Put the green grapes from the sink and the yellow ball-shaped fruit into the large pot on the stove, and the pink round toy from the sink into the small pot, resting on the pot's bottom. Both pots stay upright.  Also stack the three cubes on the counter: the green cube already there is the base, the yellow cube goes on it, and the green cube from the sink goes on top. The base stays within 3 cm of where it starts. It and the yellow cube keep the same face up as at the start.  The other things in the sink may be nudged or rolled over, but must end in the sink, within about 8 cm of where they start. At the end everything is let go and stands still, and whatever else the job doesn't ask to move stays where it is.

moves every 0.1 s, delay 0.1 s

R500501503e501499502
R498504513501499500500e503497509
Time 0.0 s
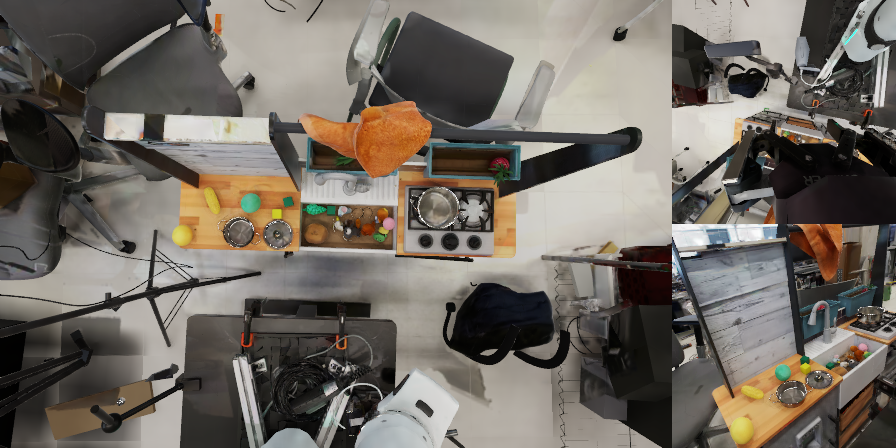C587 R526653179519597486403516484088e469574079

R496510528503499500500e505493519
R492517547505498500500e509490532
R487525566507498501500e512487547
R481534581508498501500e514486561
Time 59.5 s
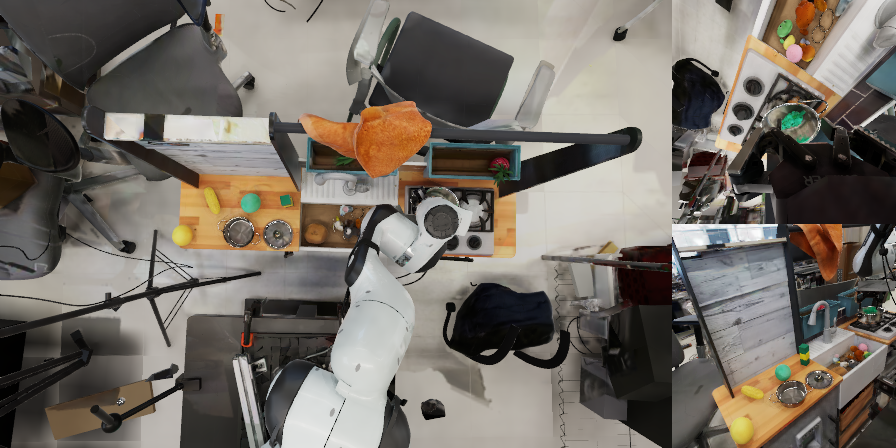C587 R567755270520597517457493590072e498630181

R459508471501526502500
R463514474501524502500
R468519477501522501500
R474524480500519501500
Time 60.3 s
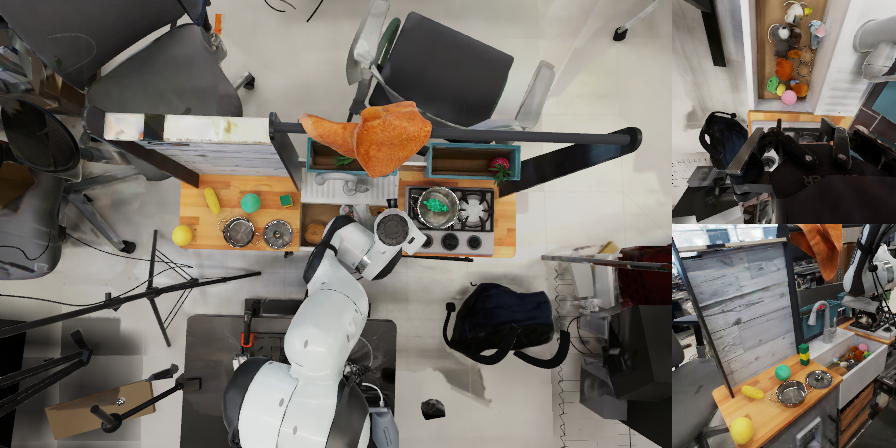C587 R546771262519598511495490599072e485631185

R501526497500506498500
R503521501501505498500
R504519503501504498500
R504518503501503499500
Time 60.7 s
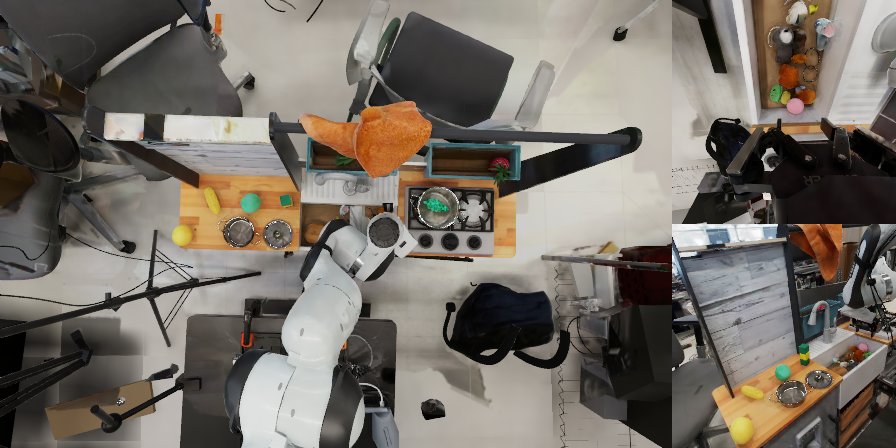C587 R546778261520597510499490599072e484637186

R503514503
R503512503
R504511503
R504510503
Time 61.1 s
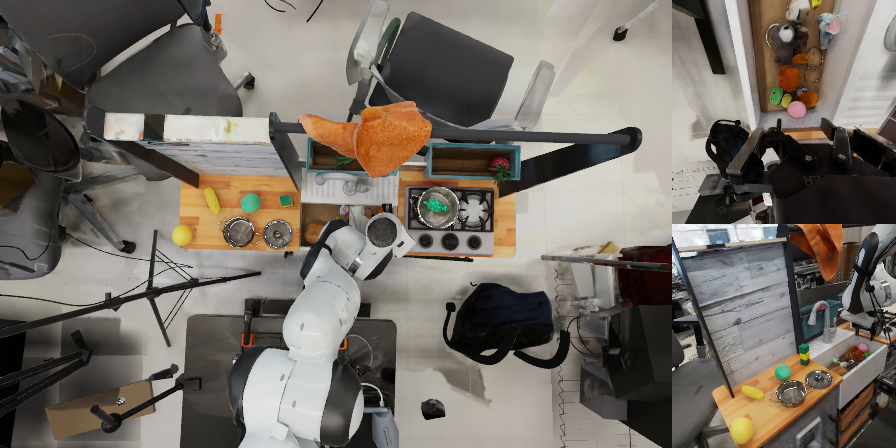C587 R545782261520597510500490599072e484641187

R504511503
R504511503
R504508503
R504506502
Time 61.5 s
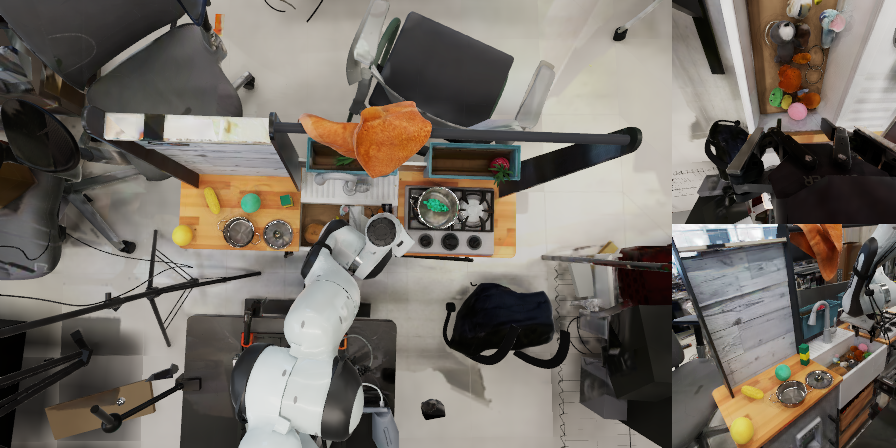C587 R546785261521597510500490600072e484643187

R503503502
R503501502
R502501502
R502501502
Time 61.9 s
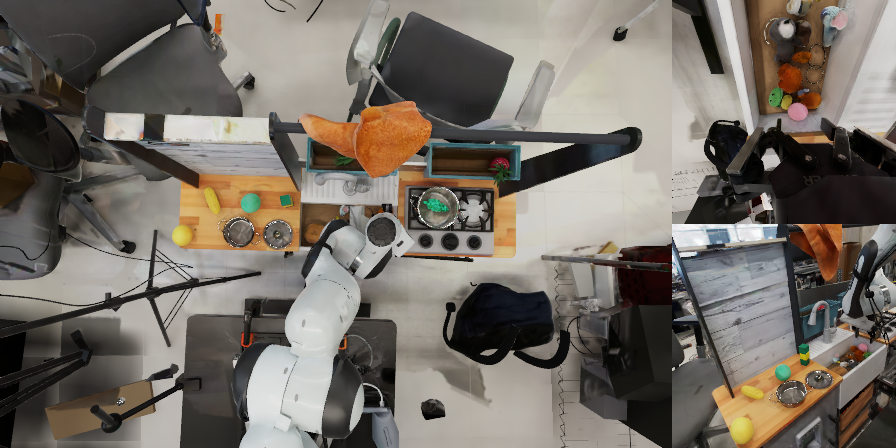C587 R546785261521597510500490599072e485644187

R502501501
hold
hold
hold
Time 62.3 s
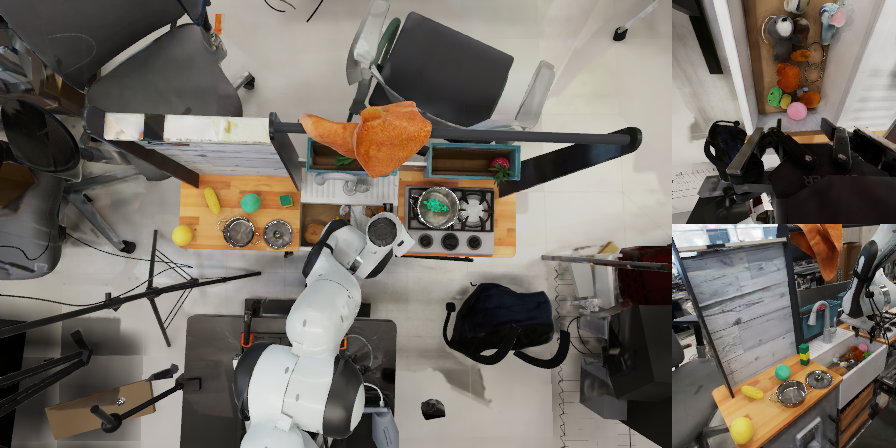C587 R547786262521597510501489599072e485645187

hold
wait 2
R500508500500506500484
R500517501500510500484
R500517501499509500486
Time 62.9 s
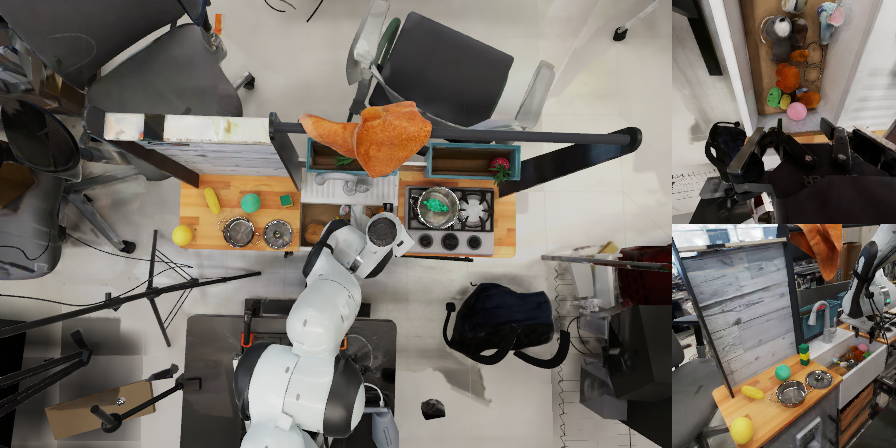C587 R547787262521597511506488599061e485646187

R502520500499507499500
R503518500498504499500
R504516501498503499500
R504511501498502499500
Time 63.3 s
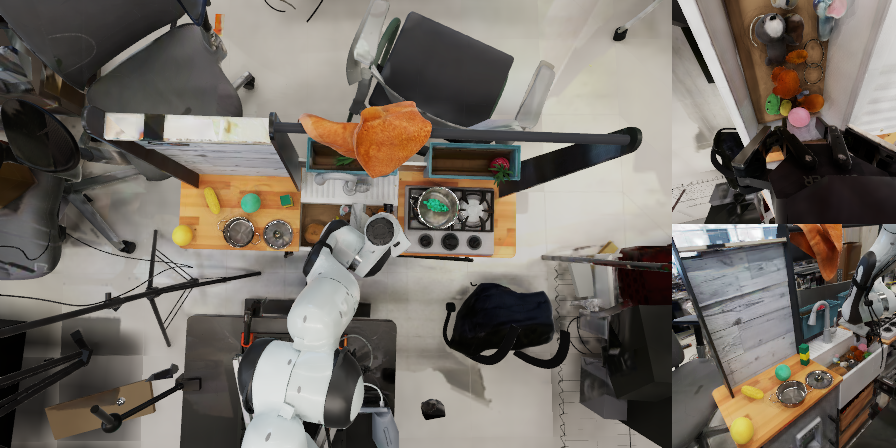C587 R547793262521597510512487598056e485651187

R504509501
R503508500
R503508499497500500500
R503506499497500500500
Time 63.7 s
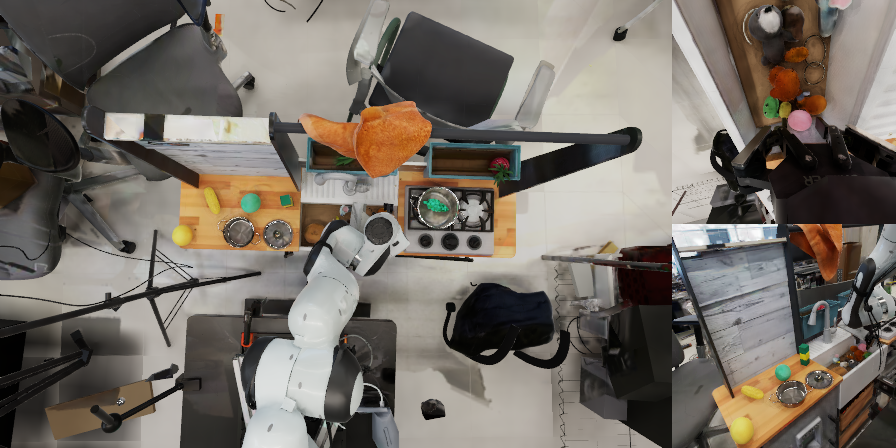C587 R547796263522597511512487598056e485655187

R504507498497500500500
R504507498
R504506497
R503504497
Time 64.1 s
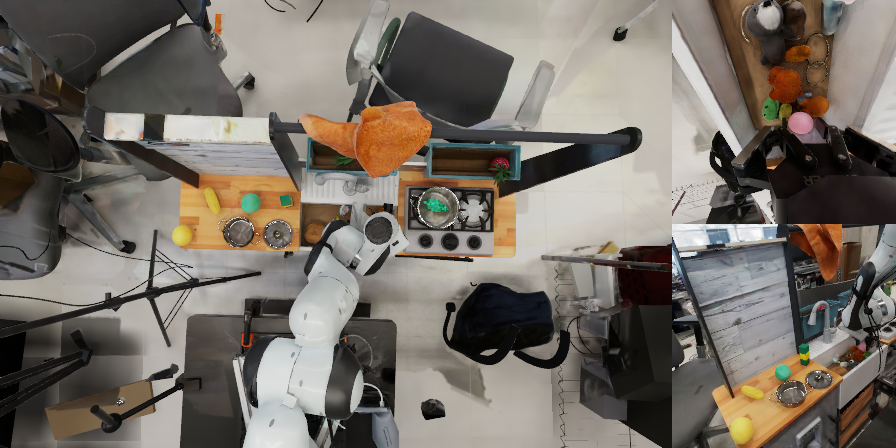C587 R548798263522597510512487598056e486657187

R503502497
R502500498
R502499498
R502499498
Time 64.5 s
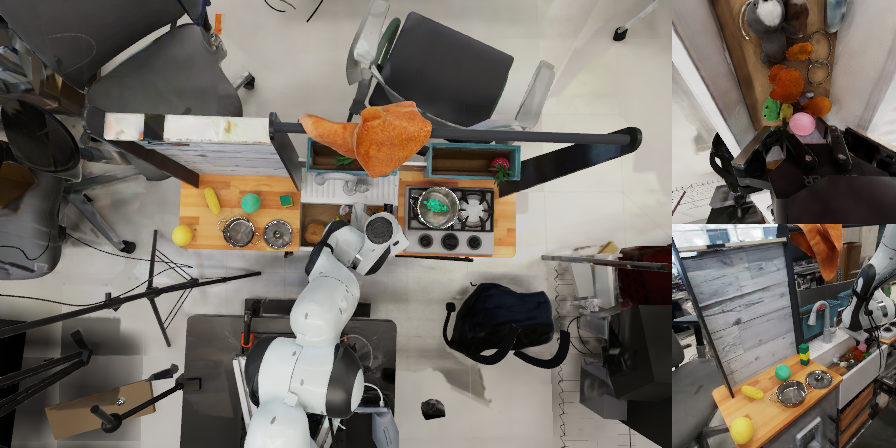C587 R548798263522597509512488598056e486658187

hold
hold
R498501499
R498501499
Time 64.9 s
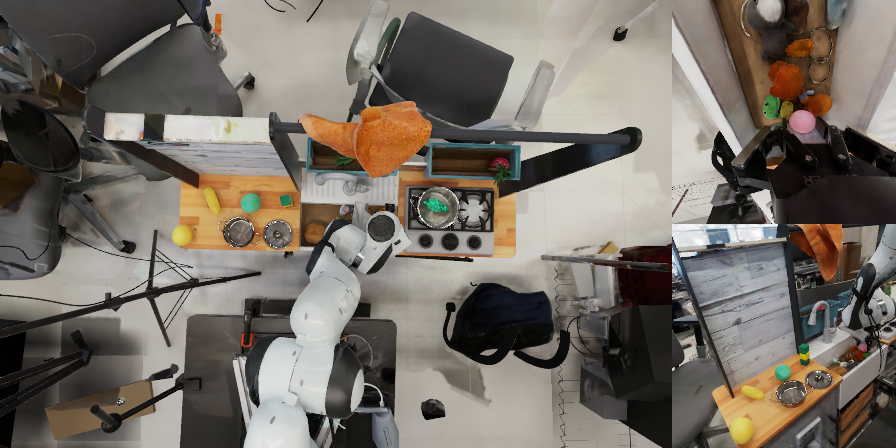C587 R549798262522597508512489599056e486659187

hold
hold
hold
hold
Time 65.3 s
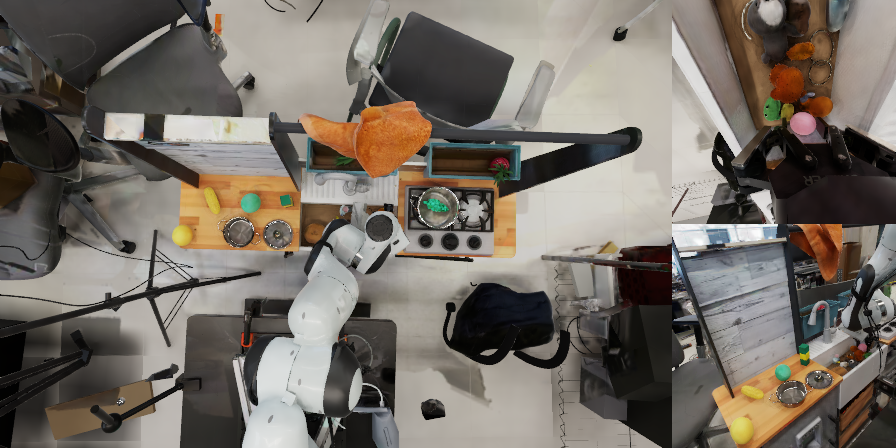C587 R548798262522597508512489599056e485659187

hold
hold
hold
R500499500500500500460
R500499500500500500460
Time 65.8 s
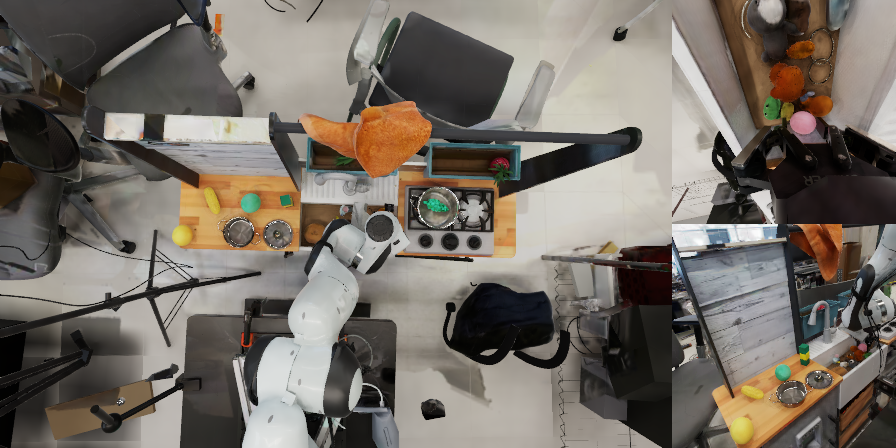C587 R548798262522597508512489599054e485659187

R500499500500500500460
R500500500500500500460
R500499500500500500460
R500499500500500500460
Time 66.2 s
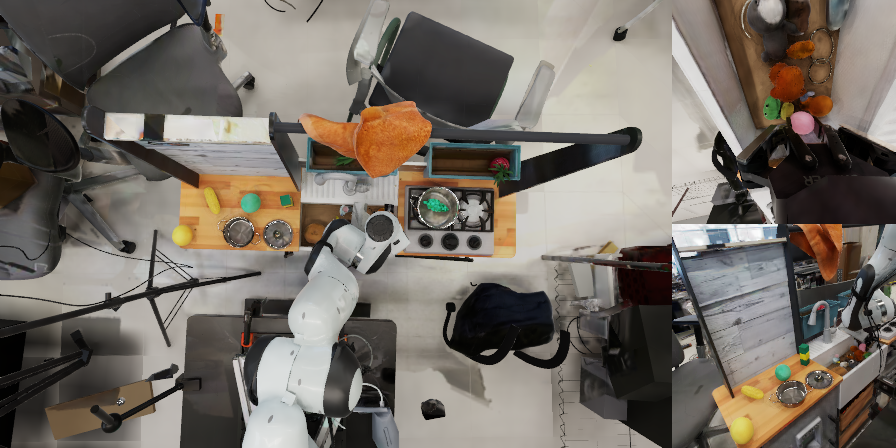C587 R548798262522597508512489599042e485659187

R499493500500500500460
R497487499
R495474498
R493463497
R486451494500498500490
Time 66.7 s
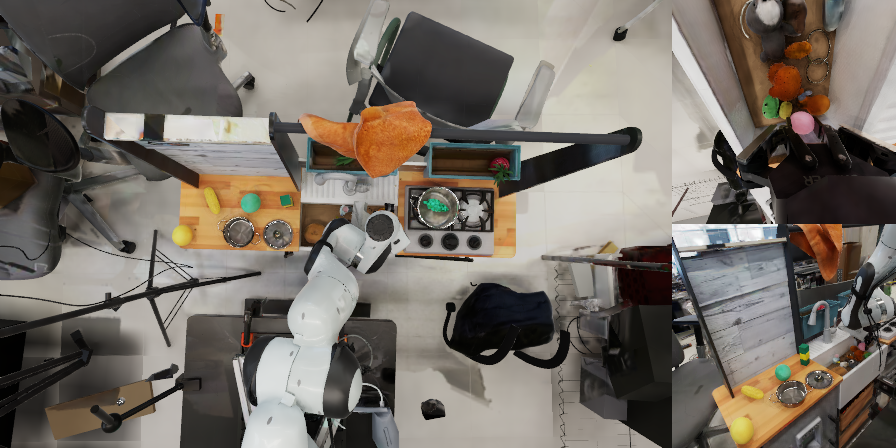C587 R548795263523597508512489599042e484655187

R478445492499496501490
R466452489499491501490
R457462487499485501490
R451472486499482500490
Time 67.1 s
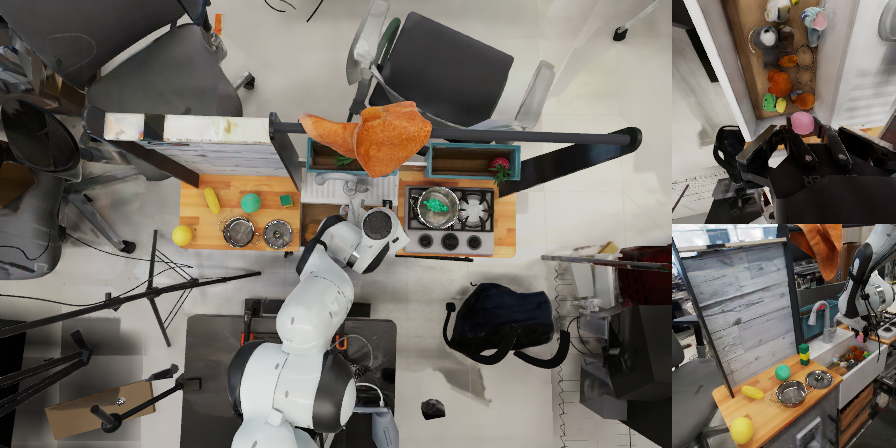C587 R544784264522597509510488599042e481645188

R448479486499480500490
R448481487499479500490
R449481488500478500490
R451479490500478500490
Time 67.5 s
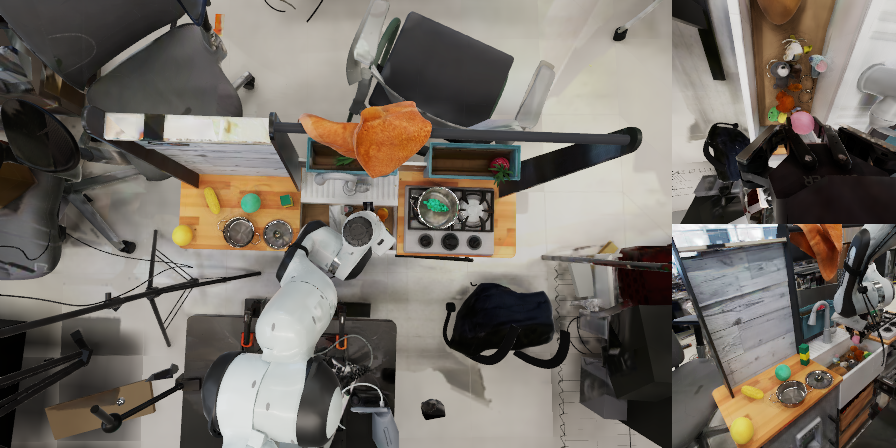C587 R530779263520597512494489599042e475636187

R452478490500478500490
R452477491500478500490
R451478492500477499490
R451478492500477499490
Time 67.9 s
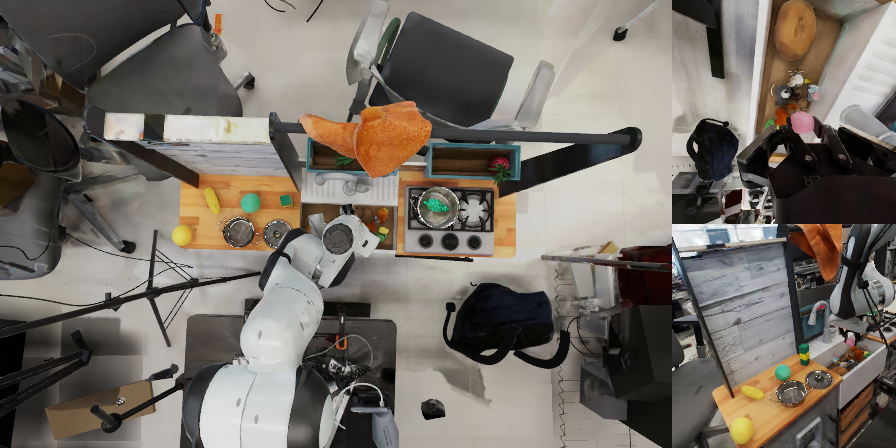C587 R514775261517597516474489596042e471628185

R451479492500477499490
R451480492500477499490
R451480492501477499490
R451481493501477499490
